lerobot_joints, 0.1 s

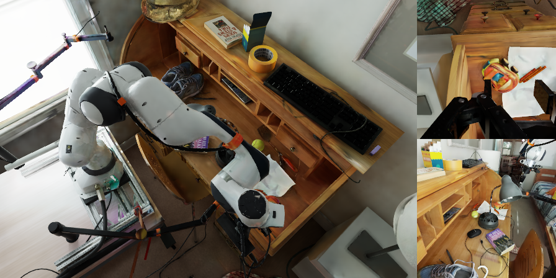R joints -30 27 -34 -103 35 127 -85, 362 -557 446, 22 3 -98, -5 100 2, 55. Camera 85 -674 1446, 28 42 -86, 83 -56 0
{"j1.pos": -30.0, "j2.pos": 26.8, "j3.pos": -34.3, "j4.pos": -103.5, "j5.pos": 35.1, "j6.pos": 126.8, "j7.pos": -85.0, "grip.pos": 62}

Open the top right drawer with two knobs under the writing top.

{"j1.pos": -35.2, "j2.pos": 32.8, "j3.pos": -31.4, "j4.pos": -98.4, "j5.pos": 39.6, "j6.pos": 125.4, "j7.pos": -90.2, "grip.pos": 62}
